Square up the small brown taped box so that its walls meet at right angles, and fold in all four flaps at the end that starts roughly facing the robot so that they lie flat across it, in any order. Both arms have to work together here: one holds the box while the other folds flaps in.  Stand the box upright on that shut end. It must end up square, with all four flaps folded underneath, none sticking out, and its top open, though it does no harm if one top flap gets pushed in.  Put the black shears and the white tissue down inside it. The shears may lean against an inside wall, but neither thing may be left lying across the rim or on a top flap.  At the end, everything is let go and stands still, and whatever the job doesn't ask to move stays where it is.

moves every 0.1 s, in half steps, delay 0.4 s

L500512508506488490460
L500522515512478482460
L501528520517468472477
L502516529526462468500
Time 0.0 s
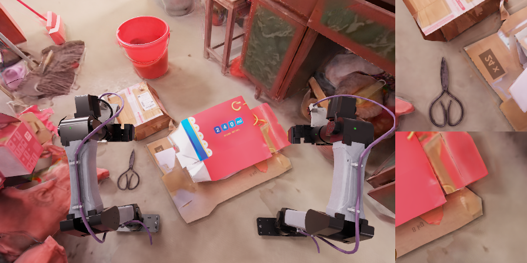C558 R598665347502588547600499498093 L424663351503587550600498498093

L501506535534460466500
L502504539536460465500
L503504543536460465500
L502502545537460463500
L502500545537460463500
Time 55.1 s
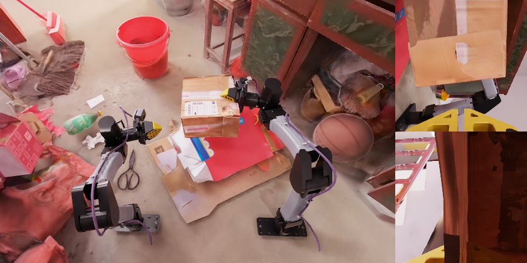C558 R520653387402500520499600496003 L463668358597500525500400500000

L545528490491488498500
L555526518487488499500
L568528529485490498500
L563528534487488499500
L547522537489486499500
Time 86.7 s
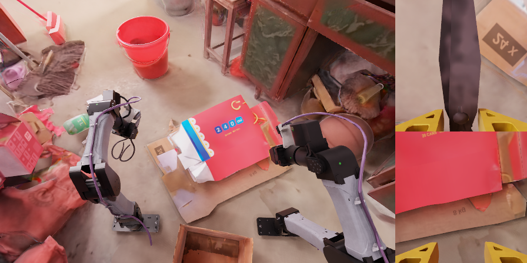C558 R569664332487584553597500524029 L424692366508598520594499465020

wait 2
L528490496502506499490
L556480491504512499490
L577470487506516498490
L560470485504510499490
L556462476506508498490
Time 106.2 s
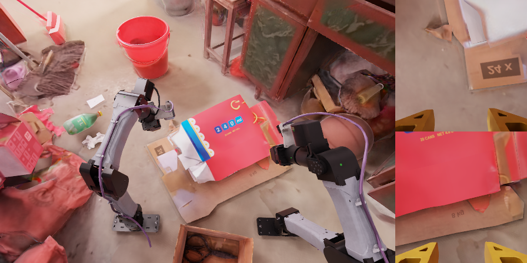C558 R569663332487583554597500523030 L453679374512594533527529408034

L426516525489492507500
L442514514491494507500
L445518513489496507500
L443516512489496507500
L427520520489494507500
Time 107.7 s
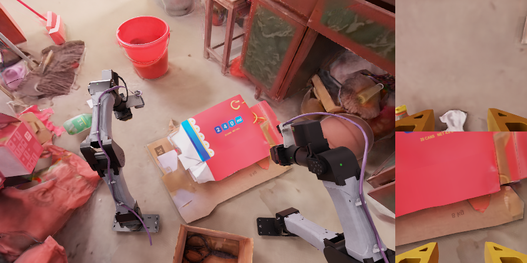C558 R569663332487583554597500523030 L414690393500596528541526413034

L436526493487496506500
L424530494487494504500
L438528486487494504500
L437530476484494502500
L440530471484496502500
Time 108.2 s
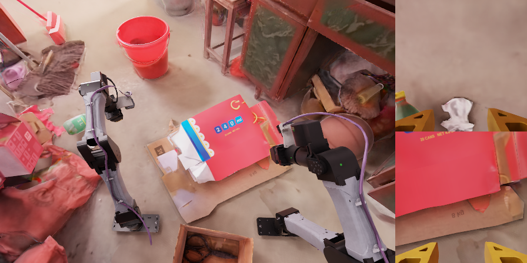C558 R569663332487583554597500523030 L400694396497596526545525414034

L430534472484494502500
L443532472486496502500
L442534468484496502500
L442534468486496502500
L435538468485494500500
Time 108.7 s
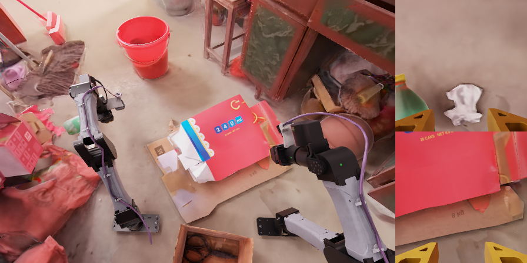C558 R569663332487583554597500523030 L387699395495597524549523416034

L442534470485494500500
L449528475488496501500
L464524475486498502500
L470520475485500500500
L470520475487498499500
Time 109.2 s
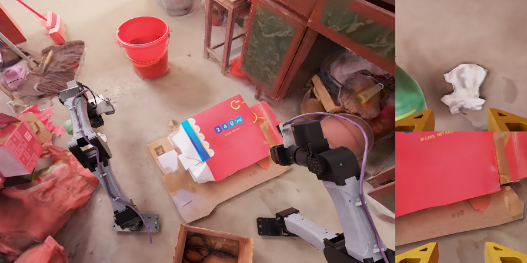C558 R569663332487583554597500523030 L374705392493598520553520418034

L476522471485498498500
L485522469485498498500
L489518474485498498500
L491518475485498498500
L489520474485498498500
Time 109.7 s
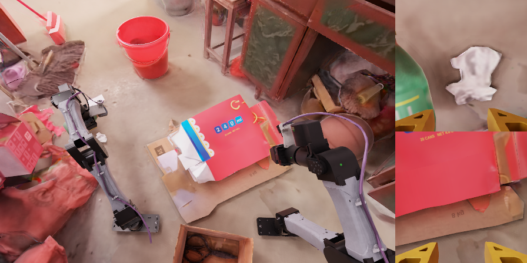C558 R569663332487583554597500523030 L364708390492598519555520419034

L488522470485498498500
L494518471485498498500
L499514475487498497500
L504514478487500497500
L505514480487500497500
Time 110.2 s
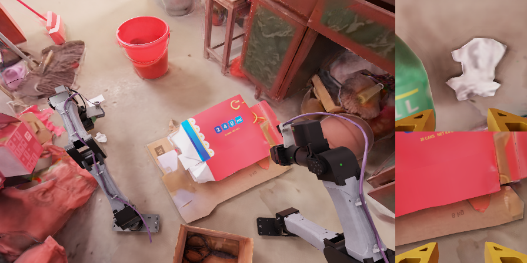C558 R569663332487583554597500523030 L361709390491598518556520419034

L505514480487500497500
L505514480487500497500
L505512480489500497500
L504506484491500498500
L504502491
L501500496
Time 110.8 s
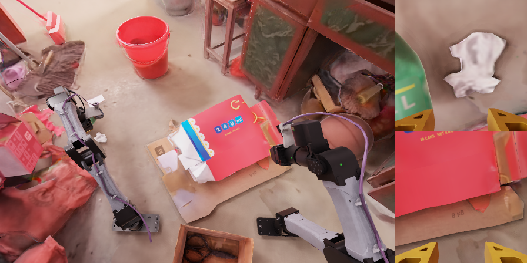C558 R569663332487583554597500523030 L360710389491598516556518419034

hold
hold
hold
hold
L494530502500500500531
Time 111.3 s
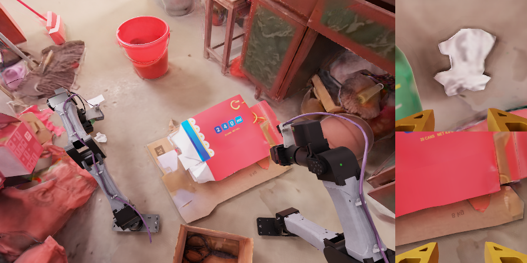C558 R569663332487583554597500523030 L361711386492599512556514419034

L487558499498498499531
L485566500499498498516
L474550509507498504500
L467544515512498507500
L469540517512498507500
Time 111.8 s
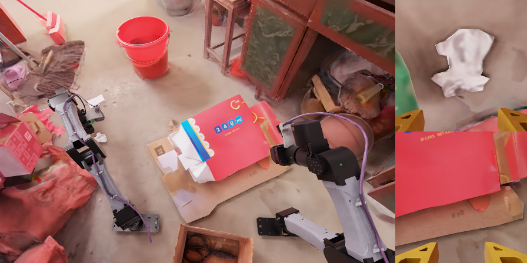C558 R569663332487583554597500523030 L361715386494599509556510418057

L476530517512498507500
L481522520512500507500
L486522518510500508500
L490524517510500506500
L490524515507500504500
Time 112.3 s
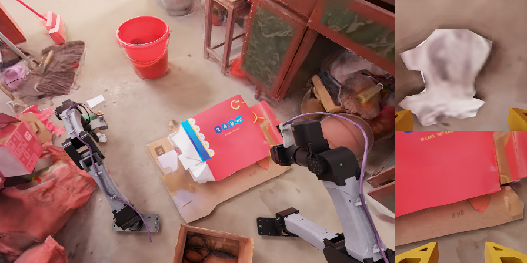C558 R569663332487583554597500523030 L359730383497600504558505419065

L490518515507500504500
L492518515507500504500
L494518510
L496522507
L496522507
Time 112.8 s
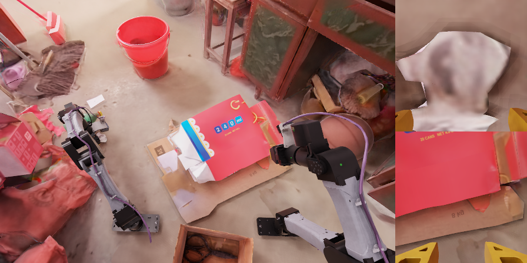C558 R569663332487583554597500523030 L357735385495600507558508419065

L496526507
L497530505
L497526505
L499522504
L499518502
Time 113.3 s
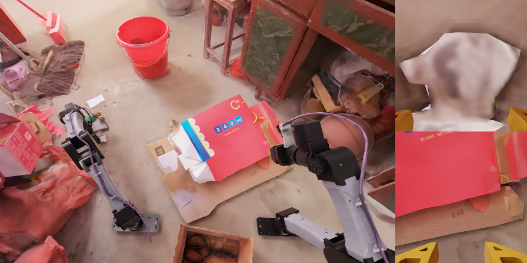C558 R569663332487583554597500523030 L357737386494599508558510419065

L499518502
L499518502
L499518502
L501516502
L501514502
L501510502
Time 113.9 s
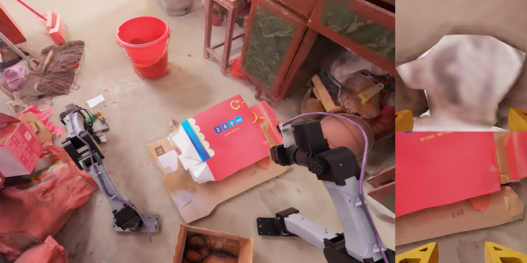C558 R569663332487583554597500523030 L357739386494599508558510419065

L499506502
L499506502
L499506502
L499506502
L499506502
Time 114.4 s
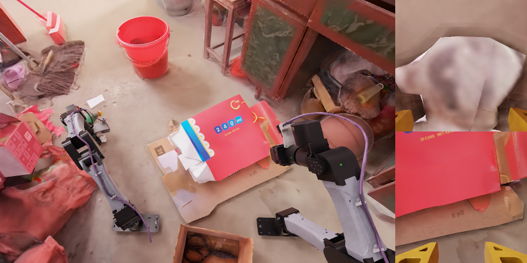C558 R569663332487583554597500523030 L357740386494600508558510419065

L499506502
L499506502
L499506502
L499506502
L499506502
L499508502500500500460
L499512502500500500460
L497516505502500501460
L497520505501500502474
L495524505502500501484
L494524508502500501493
L494524508502500501493
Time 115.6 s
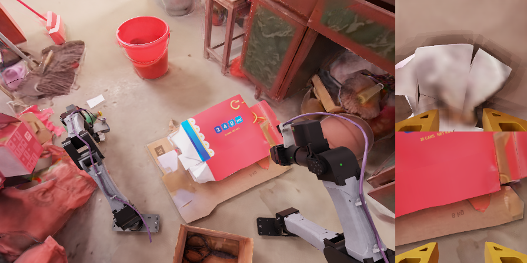C558 R569663332487583554597500523030 L357739386495600508558509419022

L494524508502500501493
L494524508
L496524507
L498500501505500503493
L503476495505500505493
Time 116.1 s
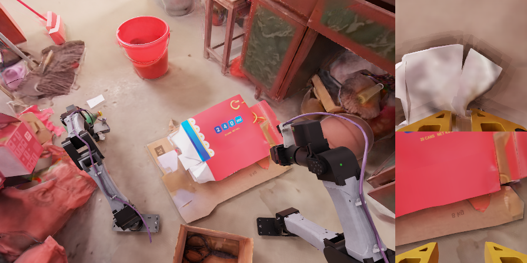C558 R569663332487583554597500523030 L357740385495600508558509419008

L510446483508500506493
L517418472510498506493
L524382460512500507493
L527348455515498508493
L513358473517498510493
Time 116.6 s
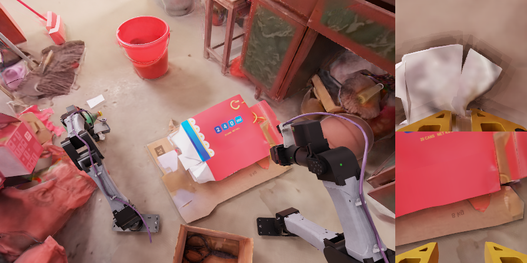C558 R569663332487583554597500523030 L357739385493599510557512419008

L515344473520500513493
L524348460517500510493
L527382462512500505493
L518406474509500504493
L512434484507500502493
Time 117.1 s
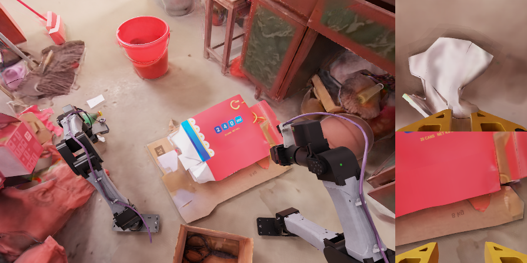C558 R569663332487583554597500523030 L361725379489598516557519420008

L514454484
L515454486
L513452486
L510452491
L507458494
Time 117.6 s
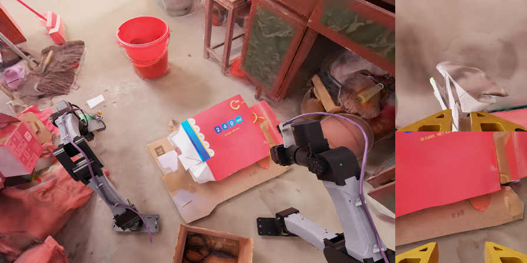C558 R569663332487583554597500523030 L363716376486597519556523421008

L504472499
L501490502
L500500506
L498500507
L496500507
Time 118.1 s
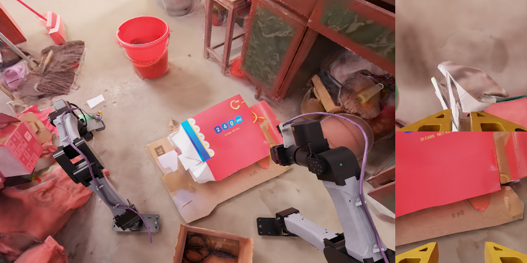C558 R569663332487583554597500523030 L364710374486597520556524421008

L498502507
L497504505
L499506502
L499506502
L499506502
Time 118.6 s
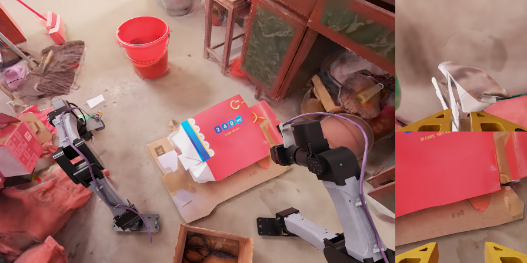C558 R569663332487583554597500523030 L364710374486597521556525421008

L499506502
L499506502
L525496510499504498493
L555486518501506498493
L577476524503510497493
L572476522503508497493
L581466517505506496493
L583460508505504496493
L594456509505504496493
L582466502503504497493
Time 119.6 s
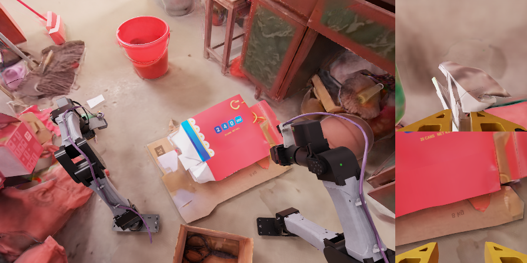C558 R569663332487583554597500523030 L369709377488597522553525419008

L582472498501504496493
L583474494500502494493
L596472494500504494493
L581474492500504494493
L581472486502504493493
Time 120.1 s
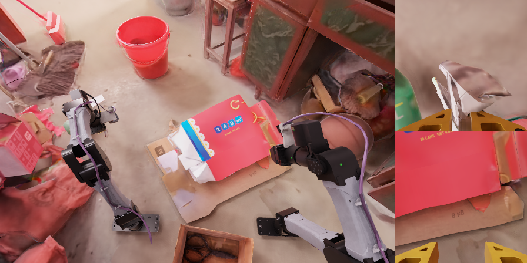C558 R569663332487583554597500523030 L382703382489596527547529417008

L582472482502502493493
L594470480502504493493
L583474483501504496493
L582474482501504496493
L582476480500504494493
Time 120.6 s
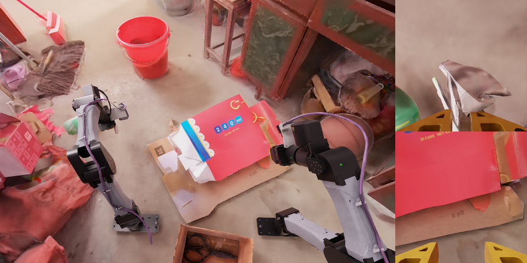C558 R569663332487583554597500523030 L396699384493595529543529415008

L592474479500504494493
L575478479500504494493
L574476469500502494493
L575474463500502494493
L585470456502506493493
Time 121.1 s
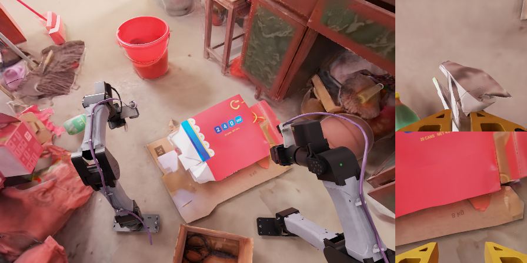C558 R569663332487583554597500523030 L410694384497595532538531413008

L572476461500504494493
L570478460500504494493
L572480461500504494493
L588480457500506492493
L572482459500504494493
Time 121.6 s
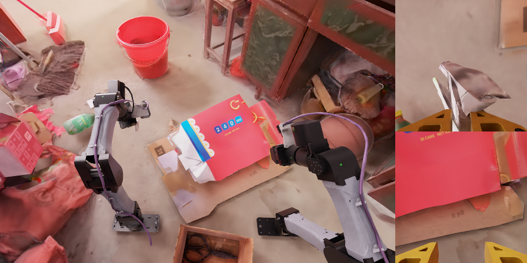C558 R569663332487583554597500523030 L425689382501594534533531411008

L564480453500504494493
L562480446498504492493
L574480438498506492493
L560484446498504492493
L559484442498504492493
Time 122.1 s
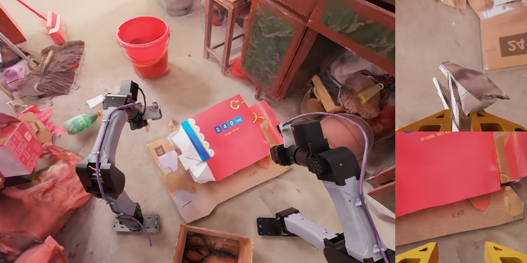C558 R569663332487583554597500523030 L439684377507593535528532410008

L560484440498504492493
L573482434498508492493
L557486445498506492493
L548486439498504492493
L546488433496504493493
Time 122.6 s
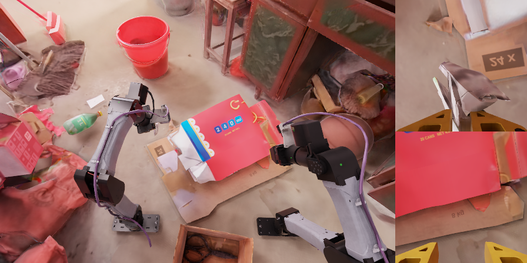C558 R569663332487583554597500523030 L450680370512593536524532408008

L557486420495508491493
L544488434498506492493
L540488433498504492493
L543490430496504493493
L554488419495508491493
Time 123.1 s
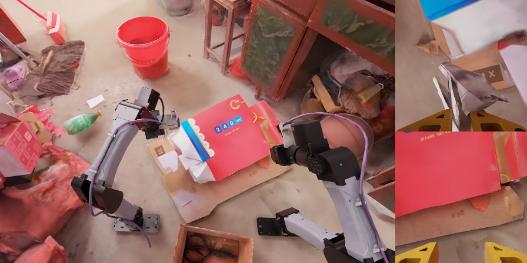C558 R569663332487583554597500523030 L462676361519592535517532407008

L538492436496504493493
L537494438494502493493
L545498438492502494493
L561498429492504492493
L543496445494500493493
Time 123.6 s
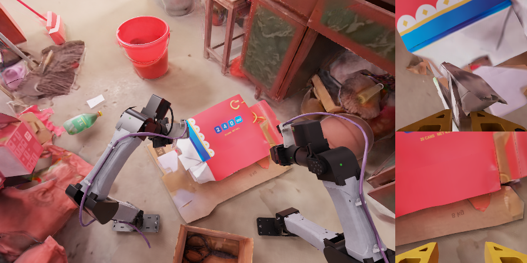C558 R569663332487583554597500523030 L473672349526591533510532406008

L542492449494498493493
L546490448494496493493
L562486439494500493493
L548488456496498495493
L542492457497496497493
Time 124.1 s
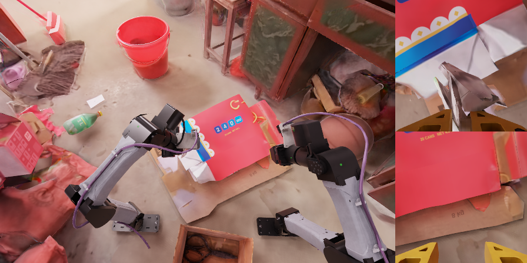C558 R569663332487583554597500523030 L484672338531591527505527404008

L543500451495496497493
L551498438493498498493
L538498456496494499493
L536496459498494499493
L536498451498494499493
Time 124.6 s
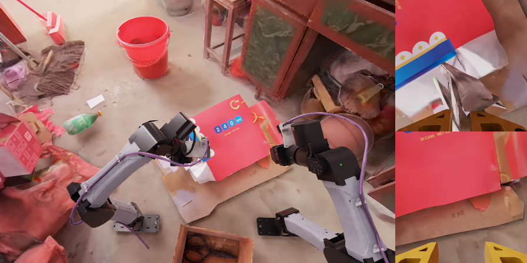C558 R569663332487583554597500523030 L495669327537590521500522403008

L545496436496498499493
L533496454
L529496455498494499493
L529498446498494499493
L534496428496498499493
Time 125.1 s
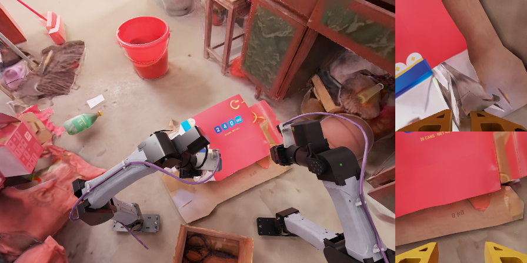C558 R569663332487583554597500523030 L503669315540590515496518402008

L527498449
L524498450498494499493
L520498443498494499493
L522496423496496499493
L518496445
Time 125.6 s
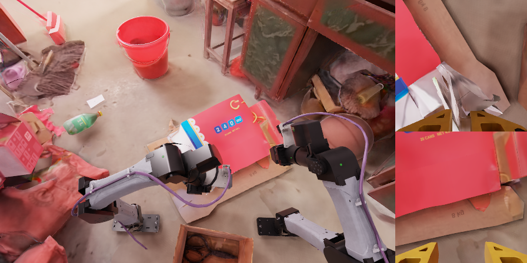C558 R569663332487583554597500523030 L510667300542590507490513401008

L515498448498492499493
L514500444498494499493
L517498425498498499493
L516496444
L510498445499494498493
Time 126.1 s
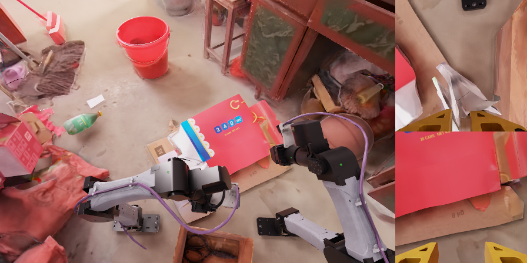C558 R569663332487583554597500523030 L514666288543590502488508401008

L502498441498494499493
L499498428
L501496442499494498493
L502498456499492498493
L503500466500492500493
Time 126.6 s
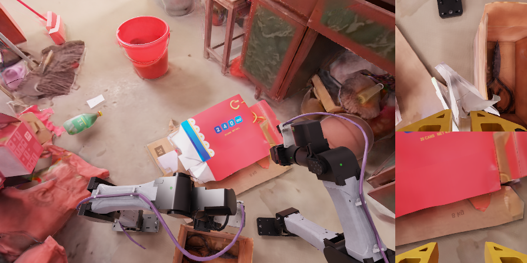C558 R569663332487583554597500523030 L515666273543590496483503401008

L503500466502494499493
L504500468502494499493
L504500476503494497493
L503500482503492497493
L505500486503492497493
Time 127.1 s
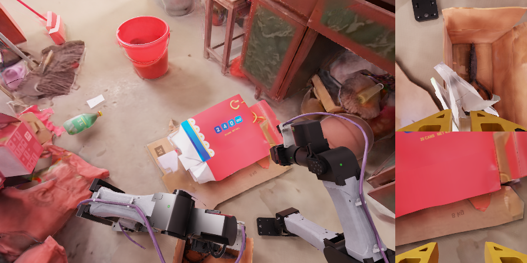C558 R569663332487583554597500523030 L514665261542590491480499402008

L506500486505494496493
L506498486505494496493
L506498486505494496493
L506500492505494496493
L506500498505494496493
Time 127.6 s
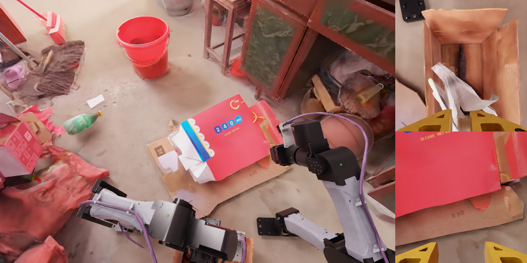C558 R569663332487583554597500523030 L514665256542590489480497402008

L507502502505492496493
L507502502505492496493
L507502502505494496493
L507502502508494498493
L507502502506496498493
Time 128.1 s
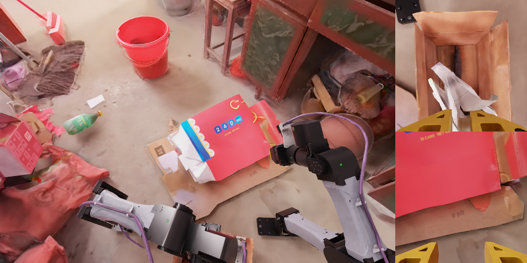C558 R569663332487583554597500523030 L514665253542590488479496402008

L507502502504496499493
L505500503
L502496501
L502496499
hold
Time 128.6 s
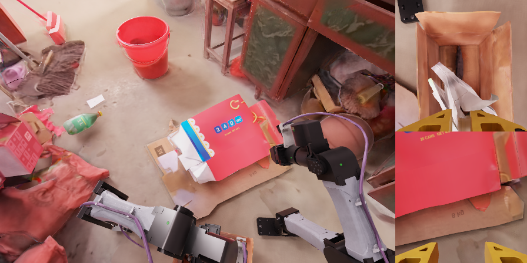C558 R569663332487583554597500523030 L514665253542590491481499402008

hold
hold
hold
L497530497502502506493
L497560497502502514493
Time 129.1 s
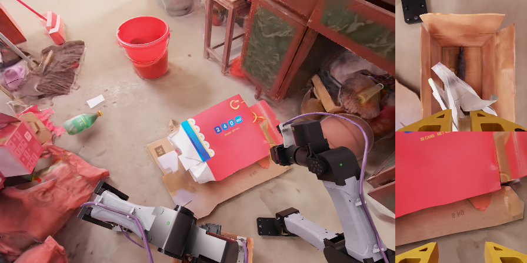C558 R569663332487583554597500523030 L514665254543590492483500402008

L497564497502502514493
L496572495502500516493
L502576491500500515493
L502566491499500513493
L502574491500502516493
L501580489498502517493
L499574490498502517493
L498582492497502513493
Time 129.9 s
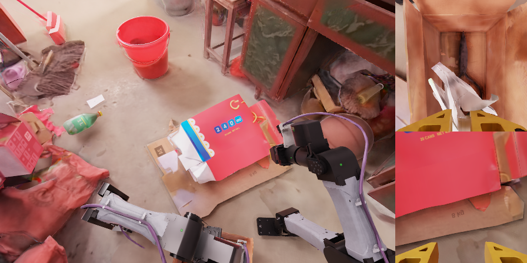C558 R569663332487583554597500523030 L513677254533594496483501402008

L500586492496502507493
L496572493495502505493
L498570492492502500493
L504568491491502496493
L500562492491502498493
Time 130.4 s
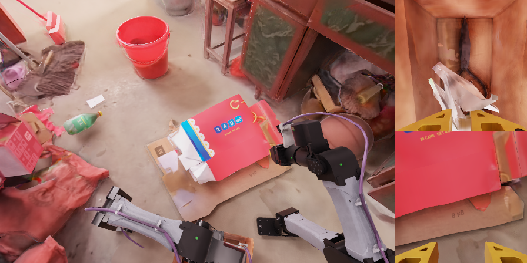C558 R569663332487583554597500523030 L513691254524597499483503402008

L500556494491502496493
L504558493490502492493
L498566494490502494493
L496562495490502494493
L502534493490502492493
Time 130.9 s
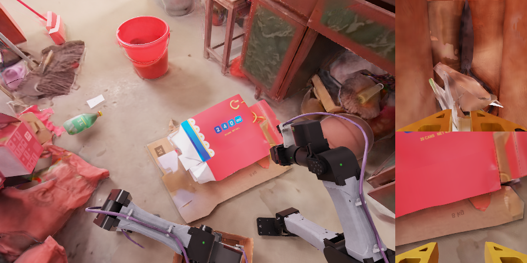C558 R569663332487583554597500523030 L513707254520598500482504402008

L504528493490502492493
L502528493490502494493
L496532495493502496493
L493526496494502500493
L493524498494502500493
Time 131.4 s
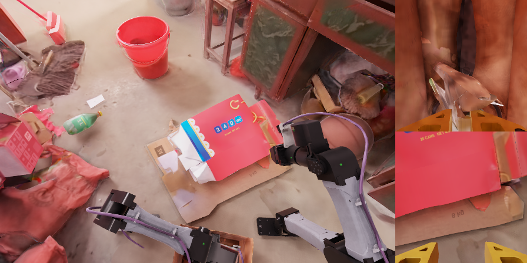C558 R569663332487583554597500523030 L512718254521598500483503402008

L491524498494502502493
L487530499494502502493
L485532500495502504493
L485532500495502504493
L487532499495502504493
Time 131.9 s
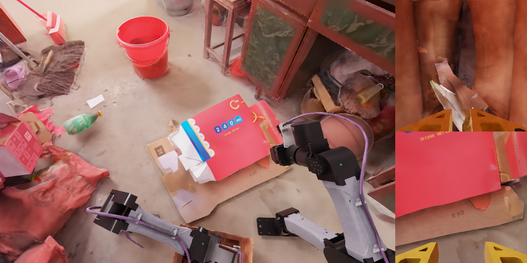C558 R569663332487583554597500523030 L514721254525597498483503402008

L487526499495502504493
L485522500495502505493
L485520500495502505493
L484520500496502507493
L484520500496502507493
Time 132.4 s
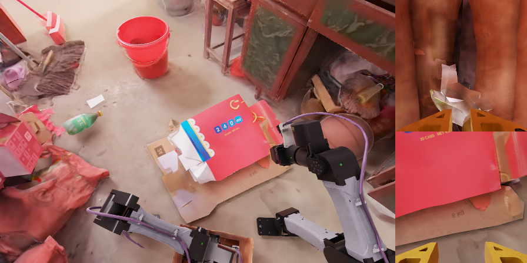C558 R569663332487583554597500523030 L514724254527596498483502402008

L484520500496502507493
L484518500498502507493
L487512499497502505493
L490508501
L492506502
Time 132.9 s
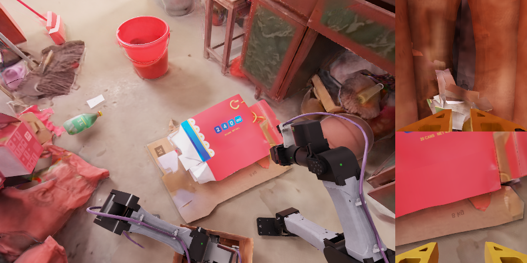C558 R569663332487583554597500523030 L514725254527596497482502402008

L493504504
L493502504
L493502504
L493502504
L495502504
